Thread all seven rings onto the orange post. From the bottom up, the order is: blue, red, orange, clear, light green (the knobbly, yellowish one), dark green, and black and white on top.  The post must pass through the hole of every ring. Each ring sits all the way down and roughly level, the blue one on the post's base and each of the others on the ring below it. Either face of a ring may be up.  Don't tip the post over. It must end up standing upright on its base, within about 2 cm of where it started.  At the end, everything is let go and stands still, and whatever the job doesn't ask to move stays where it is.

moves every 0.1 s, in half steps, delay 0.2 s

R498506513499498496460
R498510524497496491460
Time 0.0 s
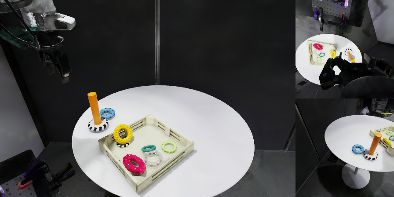C529 R422558390493599511421487560087e360466286

R495528561492492477460
R494542592486488466463
R491564629480484453472
R489578653474482447482
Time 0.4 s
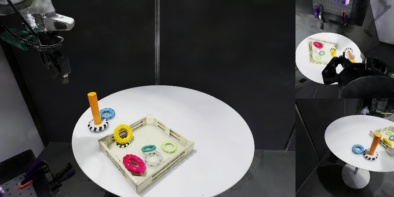C529 R421561395501600509418495558056e362465291

R493592665471480444491
R498602674470480446500
R503614675470482451500
R505622675470484454500
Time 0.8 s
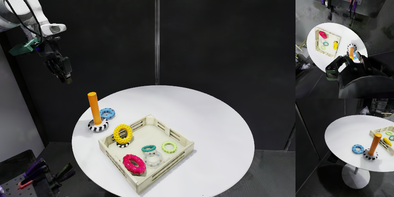C529 R419570411529596497416527547037e368463307

R513634666470488460500
R516644660471492461500
R519658646474496467500
R522668632476498470500
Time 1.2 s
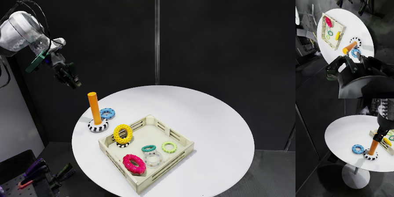C529 R419589435557581487424558528037e389471342

R529668611483500477500
R535660594488502481500
R535634571493504487500
R536608557497504491500
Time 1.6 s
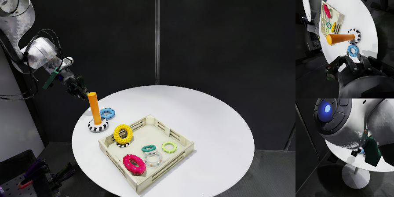C529 R421614450566573482430569519037e398492367

R528572543499504493500
R521546533502502493500
R514520523502502493500
R508504517502500493500
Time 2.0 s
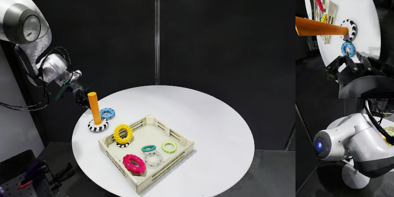C529 R425628455567571479431570519037e399505377

R507496513502500493500
R507494510502500493500
R508496506500500494500
R508496503500500494500
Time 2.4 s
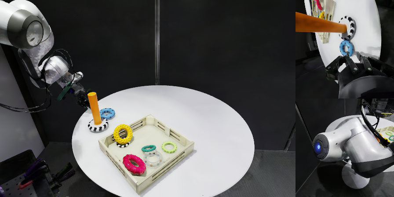C529 R425630457567571480431570520037e399508378

R506498503
hold
hold
hold
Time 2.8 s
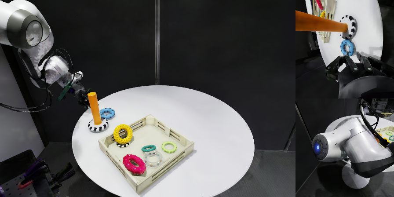C529 R426629458568570480433571519037e399508379

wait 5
R507508496
R514516492
R524528488
R530536485
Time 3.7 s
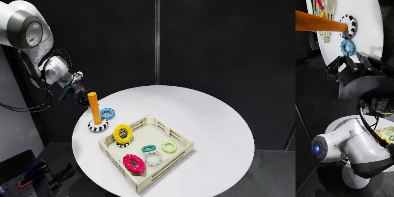C529 R427630458569569479434572520037e398509379

R527536488
R523534492
R516528496
R511522497
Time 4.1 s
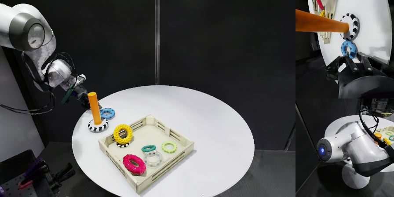C529 R431633456570568478435574519037e399511380

R506514500
R501510501
R499508501
R497508503
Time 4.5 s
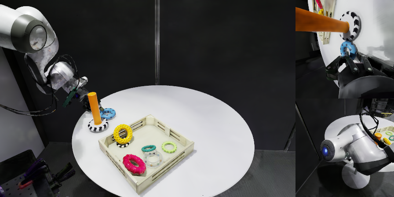C529 R433636455570568478435574519037e400512380

R497508503
R499508501
R497508500
R497508497
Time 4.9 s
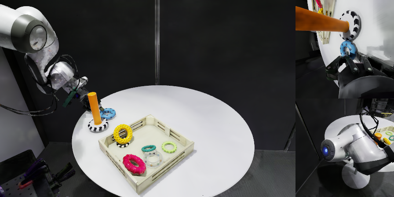C529 R433636455570568479435573519037e400512380

R497506497
R496506496
R496506496
R496508496500500503462
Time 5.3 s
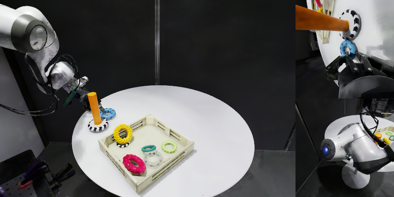C529 R434636456570569479434573520037e401512380

R496508496500500503462
R497506494500500503465
R499504493499500501471
R499504493499500501471
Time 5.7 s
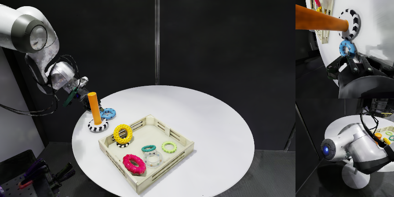C529 R433636456569569480434572520029e401512380

R499504493499500501471
R499504493
R499504493
R499504493
R499504493
R499490496
R500476500
R499446504
R497414508
R479372507499502501490
R462342501
R444316491494504500490
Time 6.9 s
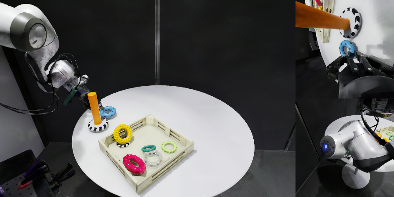C529 R433631459569570481433571522029e400508378

R435302482492506500490
R434302475490506498490
R437306472490508498490
R448332467490510498490
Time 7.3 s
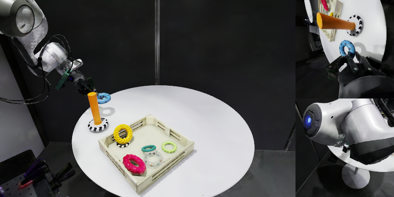C529 R426606461567571480433570525029e396497372

R460354464490514498490
R482394459490520498490
R499426456490526498490
R520460431489534497490
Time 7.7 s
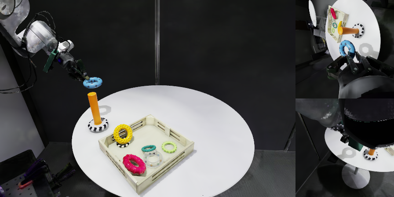C529 R420587458567570477436571528029e392489367

R536480407490542496490
R536494396490538496490
R530498393493530496490
R514504411494520497490
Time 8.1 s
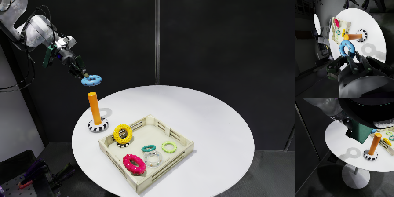C529 R425583448563568463443574536029e392487365

R500506428496512499490
R491508453499506499490
R488510470
R488500481
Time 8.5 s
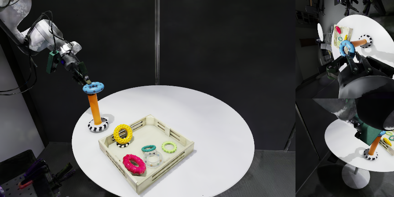C529 R429588438561566456447575539029e394486364

R490490487
R492482491
R490480493
R490480493
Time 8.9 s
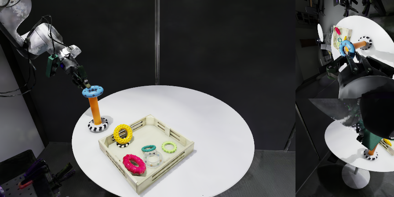C529 R428590437561566456447575539029e394485363

R490482493
R493486493
R494490494
R497496497
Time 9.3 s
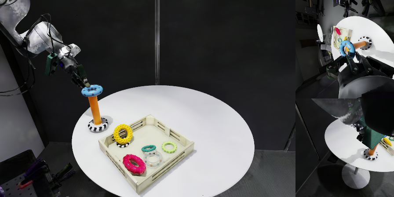C529 R428588437561566456447575540029e393484362

hold
hold
hold
hold
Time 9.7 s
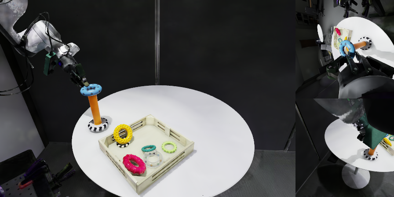C529 R427587436561566456448575540029e393484362

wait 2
R499510499
R499518499
R499528499
R499536499
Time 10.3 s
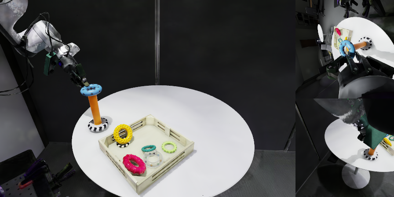C529 R427587436561566456447575540029e393484362

R500542503
R500548506
R500564508
R501578510
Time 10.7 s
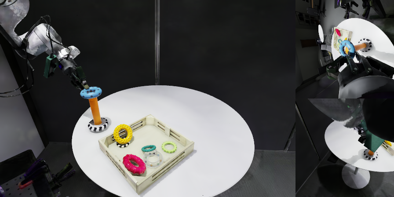C529 R427591434561565454447576538029e393485363

R503590509506502497490
R504598510506500497490
R505600511507500496490
R508598514507498496490
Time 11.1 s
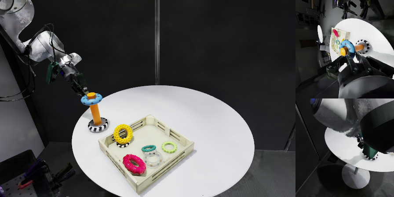C529 R426602433559566453446575537029e394489367

R508598514507498496490
R507596516507498496490
R505594517507500496490
R505594520507500496490
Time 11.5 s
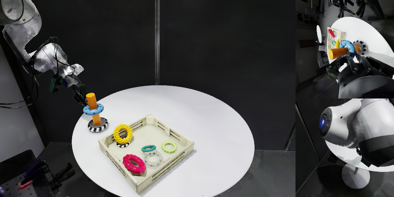C529 R427613432559566453446575537029e395494371

R505578523509500494490
R505566523509500494490
R505544523507500496490
R504528524507500496490
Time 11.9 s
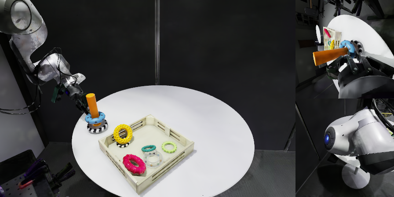C529 R427626431559565453446576537029e396500375

R504516524509498497490
R504512524509498497490
R504512521509498497490
R504512521507498496490
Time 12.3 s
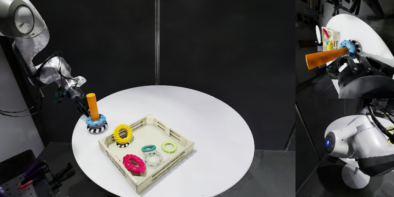C529 R427627431559565453446576537029e396502376

R503512517507500496490
R500512511
R500508508
R500504503
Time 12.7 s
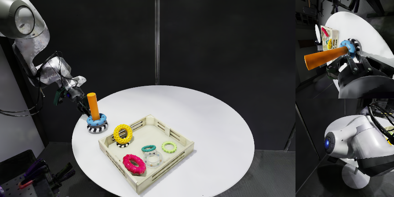C529 R428628433560566455447575539029e396502376

hold
hold
hold
hold
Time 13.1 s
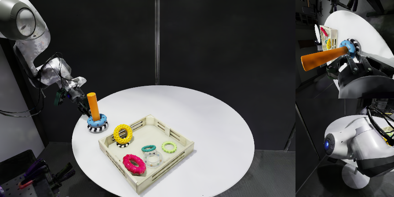C529 R428629434561566455448575540029e396503377

R499498499499500501514
R499498499499500501508
R499498499499500501508
hold
R490490504
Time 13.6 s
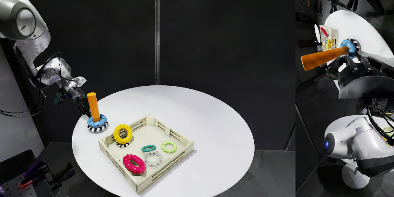C529 R428629434561566455448575540036e396503377

R481482510
R469466505
R456450498
R457444450
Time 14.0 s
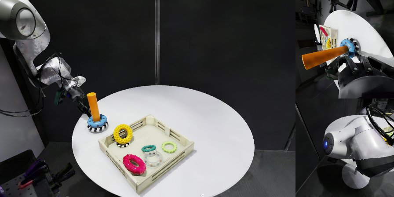C529 R427629436561566456447575540036e396503376

R461442407
R481438354494502503500
R499434318496504504500
R532430305494504508500
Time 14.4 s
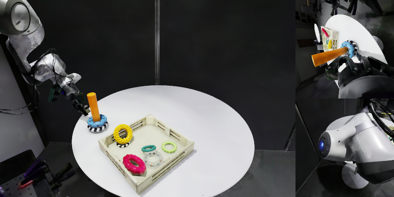C529 R421623431561565456447576538036e394496372

R559426304496504513500
R591428321493504518500
R609430336490502521500
R627448355487502527500
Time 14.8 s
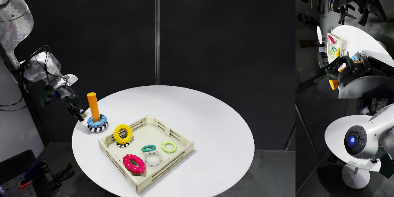C529 R427616410559565453446576537036e395484362

R634466368484502532500
R635498384481502538500
R635522395477502542500
R625546413477502545500
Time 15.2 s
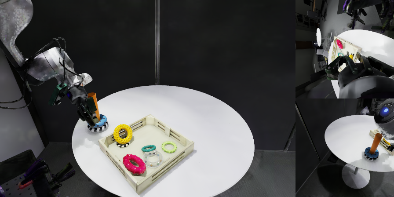C529 R451609388550568446437571531036e400475348

R619564430475502546500
R597570454479502542500
R581572472481504538500
R554560487487502529500
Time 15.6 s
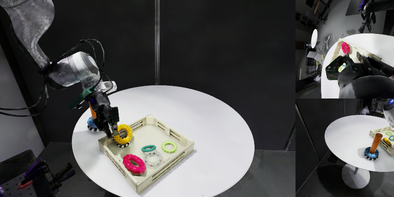C529 R471614374536569437424561523036e410478346

R537546495490502524500
R516526499493502515500
R504510501496502510500
R497500500496504507500
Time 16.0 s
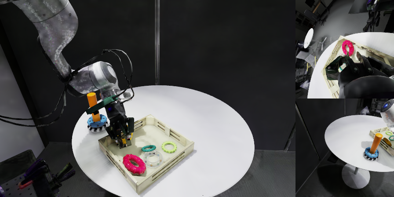C529 R479622372529569434418554521036e418484350

R494496497496504507500
R493494496497504506500
R494496494497504506500
R494498494
